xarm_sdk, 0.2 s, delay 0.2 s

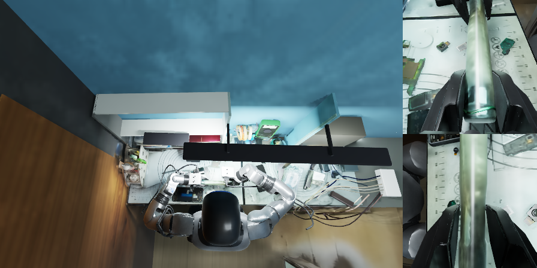R 176 -47 66, -24 57 -78, 95 -3 -32, 23. L 179 50 66, -3 -88 -47, -100 4 -1, 22. Camera 54 54 1105, 35 2 -94, 2 -100 -2
right.set_servo_cartesian([176.4, -46.6, 66.0, -157.9, -32.4, 75.9])
right.set_gripper_position(244)
left.set_servo_cartesian([179.5, 49.6, 66.0, -179.3, -62.2, -93.0])
left.set_gripper_position(232)

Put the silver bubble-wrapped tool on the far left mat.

right.set_servo_cartesian([176.4, -45.4, 66.3, -157.7, -32.8, 76.3])
right.set_gripper_position(430)
left.set_servo_cartesian([178.0, 50.8, 64.6, -180.4, -61.9, -92.0])
left.set_gripper_position(63)
